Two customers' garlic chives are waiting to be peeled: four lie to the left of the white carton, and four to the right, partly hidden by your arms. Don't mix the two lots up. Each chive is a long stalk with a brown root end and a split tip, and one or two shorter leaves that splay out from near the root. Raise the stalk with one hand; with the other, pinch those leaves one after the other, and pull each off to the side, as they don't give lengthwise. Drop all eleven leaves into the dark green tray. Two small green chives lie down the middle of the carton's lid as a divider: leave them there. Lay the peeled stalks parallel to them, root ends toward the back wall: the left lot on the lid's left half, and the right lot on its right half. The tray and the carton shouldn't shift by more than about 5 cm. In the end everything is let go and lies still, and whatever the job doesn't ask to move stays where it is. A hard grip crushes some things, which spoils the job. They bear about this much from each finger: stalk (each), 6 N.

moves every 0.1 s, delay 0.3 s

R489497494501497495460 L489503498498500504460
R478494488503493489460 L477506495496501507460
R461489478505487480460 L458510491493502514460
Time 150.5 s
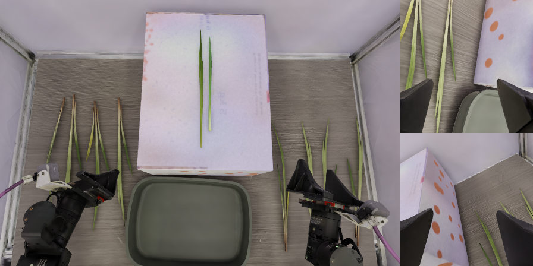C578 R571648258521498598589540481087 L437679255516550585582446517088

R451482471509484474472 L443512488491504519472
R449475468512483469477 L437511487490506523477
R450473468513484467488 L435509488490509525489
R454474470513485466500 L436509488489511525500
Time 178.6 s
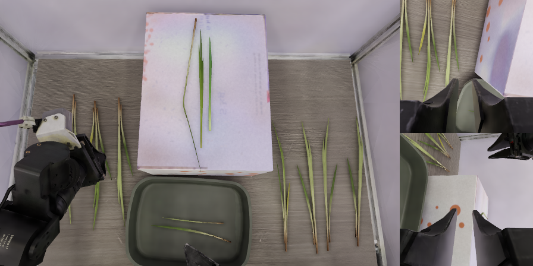C578 R495647211415520548489403521021 L437653260498576565598488518017

R497494501503500502500 L454544492510510506500
R497493501502500503500 L454543494510510507500
R497493500501501503500 L454544495510511507500
R497494500500501503500 L459538497510511507500
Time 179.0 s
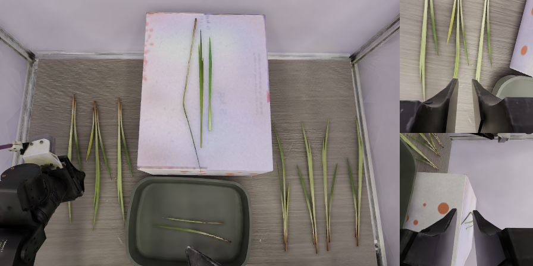C578 R496646211414519548487402516021 L420672252495578562598492518017

R498496500 L463533499510511507500
R499498502 L474521503511511507500
R499499502 L481514506510511506500
L491506509509510505500
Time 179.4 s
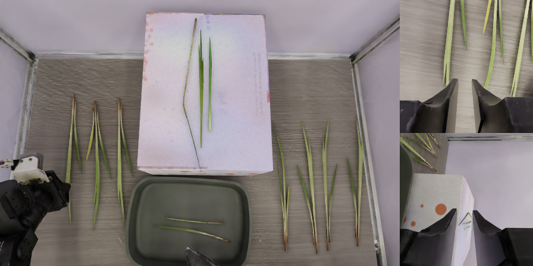C578 R495645211414516548490402515021 L406687246493578562598495518017

L497501510508509504500
R500498500 L502500509506508503500
R500497500 L504500506505507502500
R500497500 L503502504504506502500
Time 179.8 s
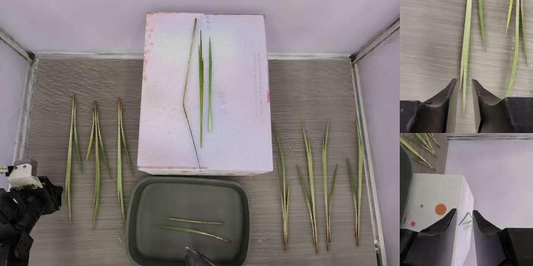C578 R495645211414517549489402515021 L401690246493575566599497514017

R500497500 L503502503503505501500
R500497500 L503501503503504501500
R500497500 L501499503502502501500
R500497500 L501499502
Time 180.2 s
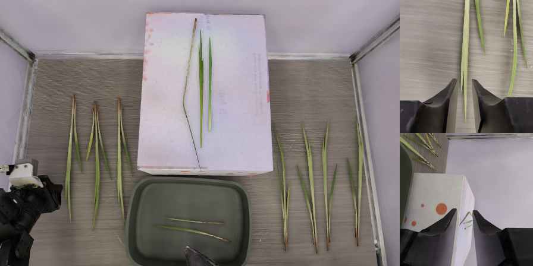C578 R495646211415517549490402516021 L401690247495573568600498510017

R500498500
hold
hold
hold
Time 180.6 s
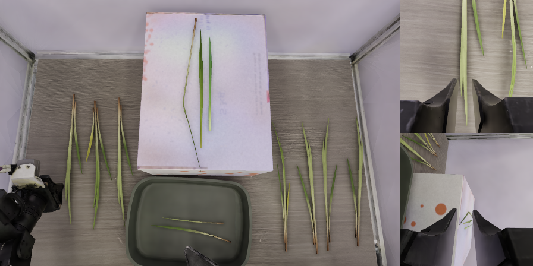C578 R495645211414516549490402516021 L401690248495572569600499508017

hold
L500514502500500500521
L500526505500500500521
L500534507500500500515
L500526508
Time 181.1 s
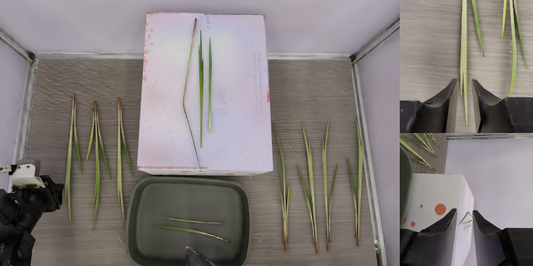C578 R495645211414516549490402516021 L401692248495572569600499508030

L499517512
L499511515504500501500
L500513514503500501500
L501515510
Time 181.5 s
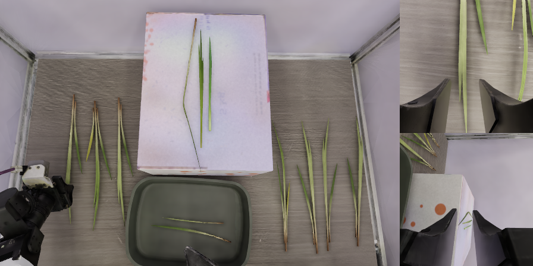C578 R495645211414516549490402516021 L401701248496573568600498508038

L501512508
L500509508
L500509507
L501510507
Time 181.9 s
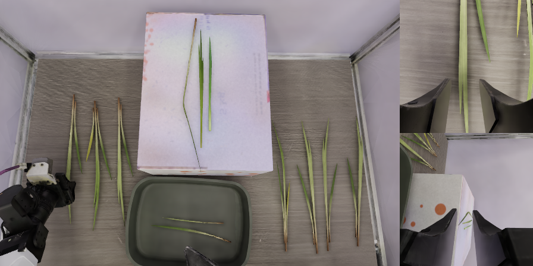C578 R495645211414517549490402516021 L401705251496573569600499507038

L502511506
L502509505
L501506504
L501503503
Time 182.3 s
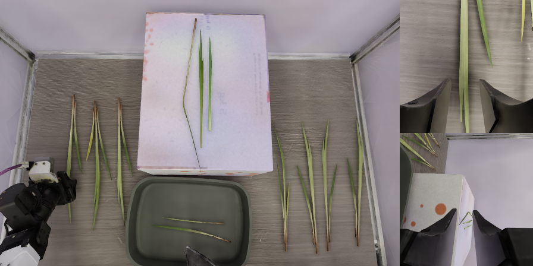C578 R495645211414517549490402516021 L401707252496572569600499507038

L501502502
L501503501
L501503500
L501503500
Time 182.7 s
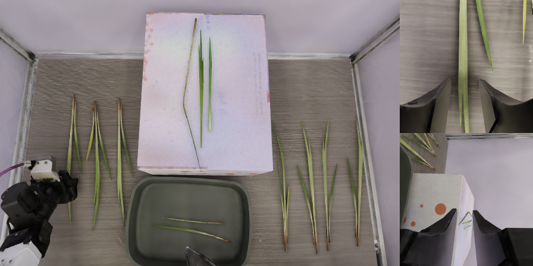C578 R495645211414517549490402516021 L401708253496571570600499507038

L500502500
hold
hold
hold
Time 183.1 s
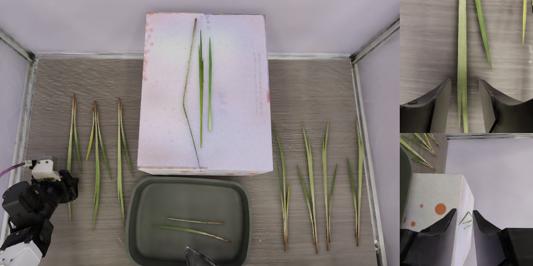C578 R495645211414517549490402516021 L401708253496572569600499507038

hold
R500500500501500500530 L500500500500500500468
R500500500501500500530 L500500500500500500468
R500500500501500500522 L500500500500500500478
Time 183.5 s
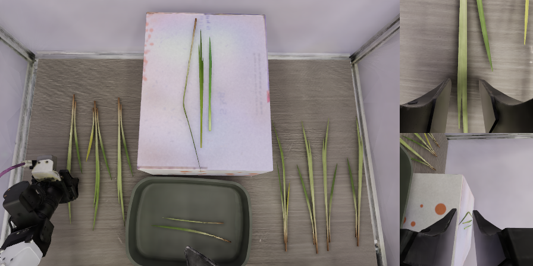C578 R495645211414517549490402516025 L401709253495572569600499508033

hold
hold
hold
L500500500500500500507
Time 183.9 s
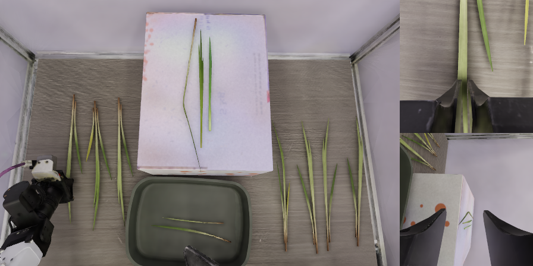C578 R495645211414517549490402516051 L401709253495572569600499508006

L500485501502500500500
L500470501504500500500
L501442499508503500500
L502418498512506501500
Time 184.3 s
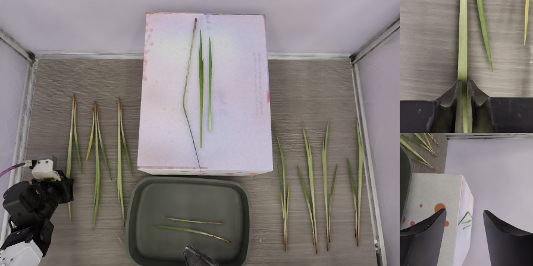C578 R495645211414517549490402515051 L401709253495572569600499508006

L506402494515516500500
L510403486514525499500
L517413476511534499500
L526420471509540498500
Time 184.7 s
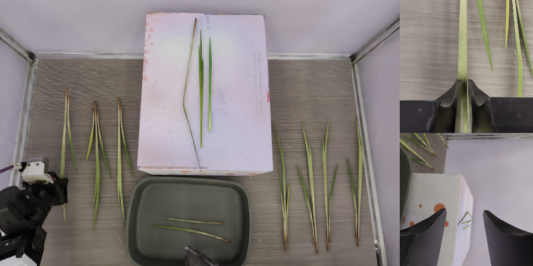C578 R495644211414516549490402515051 L401684253497561579600500503006

R500502499 L543426468507546499500
R500502500 L556427466507550500500
R500502500 L576440464505552502500
R500502499 L589455462502552503500
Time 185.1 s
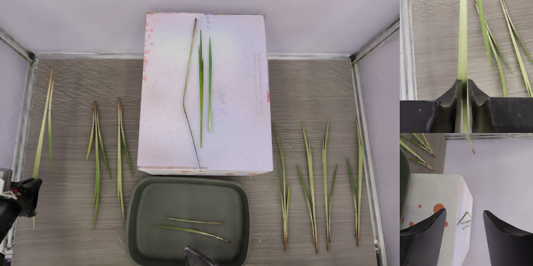C578 R495644211414516549491402515051 L403658249520551584597504474006

R500502500 L600478462497549504500
R500502500 L604490462494546506500
R500502499 L599496464493541508500
R500502500 L591496467494536511500
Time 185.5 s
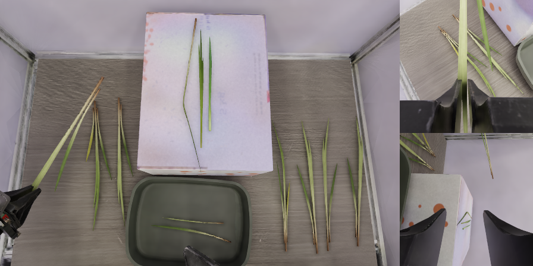C578 R495644211414516549491402515051 L422643243549550571577512438006

R500502500 L582495471495532513500
L577497476495529514500
L567499480494524513500
L558499483494521513500
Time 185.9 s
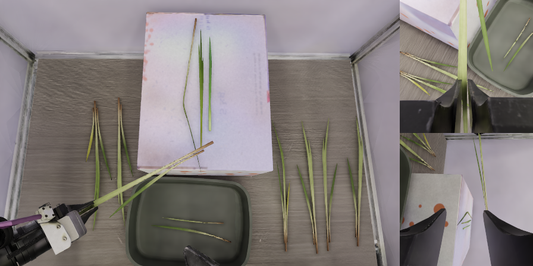C578 R495644211414516549491402515051 L459642233572559536534515407006

R500499503504500500500 L540498486495514510500
R501497505508499500500 L528498488496511508500
R500499511510499500500 L511498489497505505500
R498499516510499501500 L502497491498502503500
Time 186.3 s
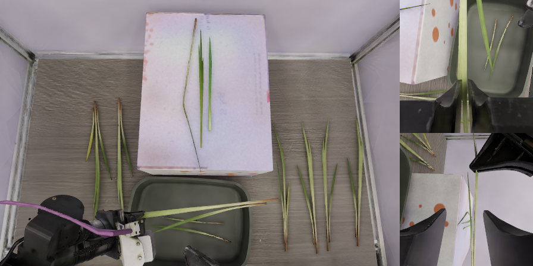C578 R495645211414516549490402515051 L479642230572567516509514401006

R496496518509499502500 L497496493
R492496517507499502500 L496495493
R492497513505498501500 L497495493
R492497510504498501500 L497495492
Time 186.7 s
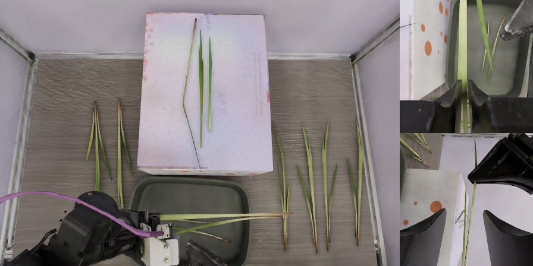C578 R496646216415512551490401507051 L483643229570570513505514401006

R494499508503498501500 L498495493
R495502506 L498496495
R496503504 L499497496
R497503503 L500497498
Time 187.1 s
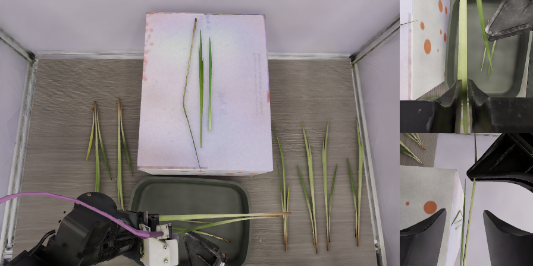C578 R495646219414510551490401504051 L482642228569571512505513401006

R497501502 L500498498
R497500502 L500498499
R497501502 L501498499
R497502502 L501498499
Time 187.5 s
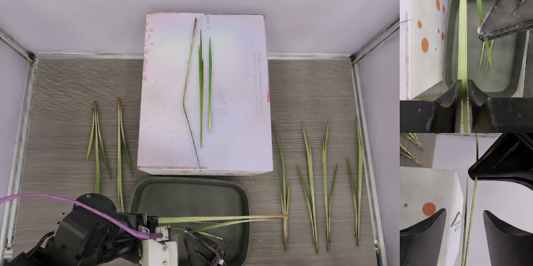C578 R494646220414509550491400503051 L482642227569572512505512401006

R498501502
hold
R500498500
R500498500
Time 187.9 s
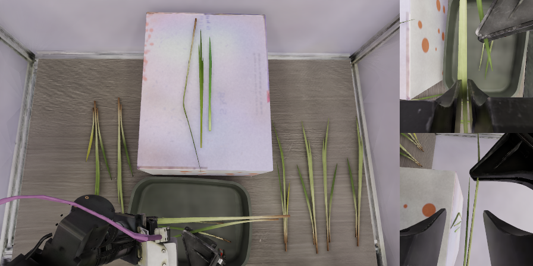C578 R494647220414510550490401503051 L481642227569571512505512401006

hold
hold
hold
hold
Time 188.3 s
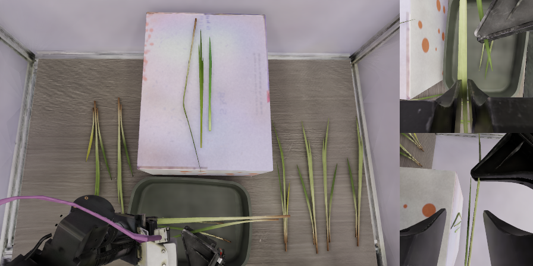C578 R494647221414509550491400502051 L481642227569571512505512401006

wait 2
R497496501500500500460
R494493502500500500460
R494493502500500500465
R495493502500500500492
R496494501
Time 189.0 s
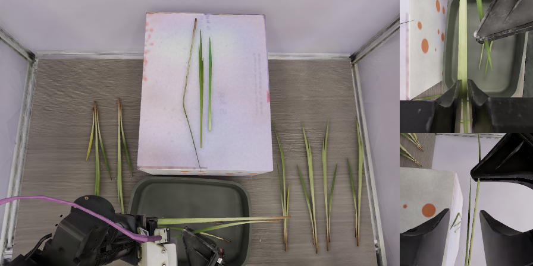C578 R493647221414509550491400502013 L482642227569571512504512401006

R497496501
R497498496499497499500
R497500491499494498500
R499512477496495498506
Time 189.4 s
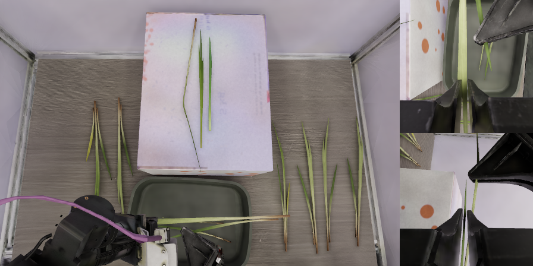C578 R493646221414509550491400502005 L482642227569571512504512401006

R500524463492496497500
R495542468481501497500 L502498511499494499500
R489557480471504496500 L505496522498489497500
R488567504463512494500 L507493539495478494500
R488570514459515493500 L509489556494469492500
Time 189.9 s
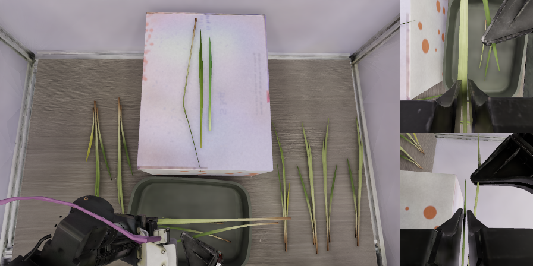C578 R490650211411513543490401509005 L482641227570570513506512401006

R485560512458515496500 L510487566493462491500
R484551512459515500500 L507486572493457491500
R483551508459514500500 L505488569493455492500
R483555505458513499500 L502490566493453493500
